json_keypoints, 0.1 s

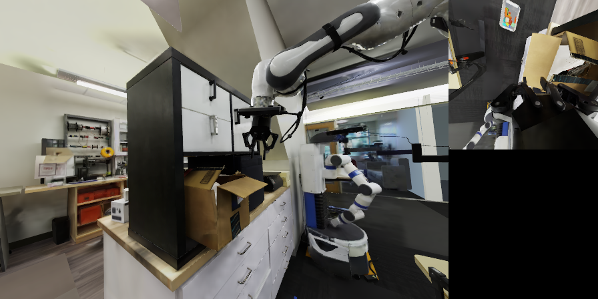R 590 -8 363, 16 -5 -99, 98 15 15, 42. Camera 380 524 370, 57 -82 5, -82 -57 -5
{"arm": {"points": [570.6, -1.1, 481.3, 559.4, -12.3, 358.4, 620.4, -2.7, 367.8]}}

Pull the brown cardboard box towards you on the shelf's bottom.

{"arm": {"points": [587.8, -6.5, 490.2, 575.0, -11.0, 367.0, 636.4, -7.7, 376.2]}}
